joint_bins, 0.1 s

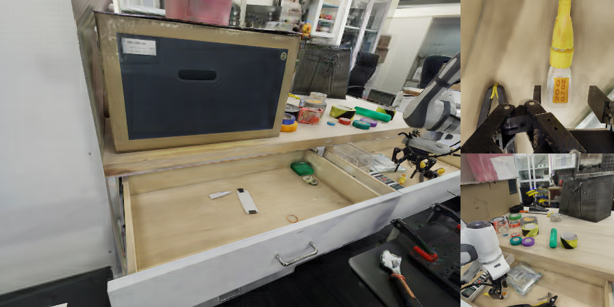R joints -33 34 -5 -130 10 166 20, 404 -327 -124, 1 -1 -100, 92 38 1, 50. Camera 33 705 311, 78 -42 -47, -43 -90 10

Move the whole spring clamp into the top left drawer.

129 119 123 131 125 113 128 151
